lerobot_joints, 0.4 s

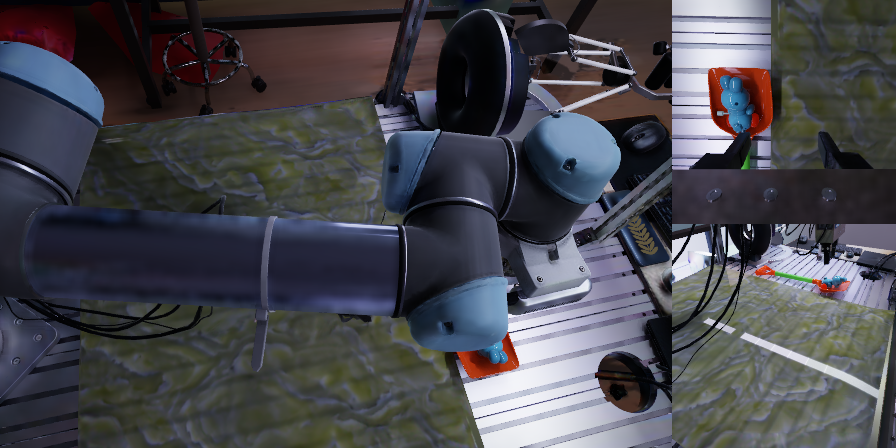R joints -15 -51 48 -89 -97 73, 759 -137 143, 0 -13 -99, -100 -3 0, 60. Camera 489 -274 819, 16 43 -89, 97 -21 7
{"j1.pos": -15.5, "j2.pos": -51.2, "j3.pos": 47.9, "j4.pos": -88.8, "j5.pos": -97.3, "j6.pos": 73.0, "grip.pos": 56}

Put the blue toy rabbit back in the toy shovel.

{"done": true}
